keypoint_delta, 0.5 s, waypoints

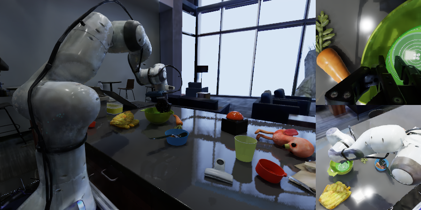R 36 290 1006, 8 99 -10, -74 12 66, 19. Camera 345, 0 21 98, 100 2 0

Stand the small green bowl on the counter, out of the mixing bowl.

R500505494487503518515498492
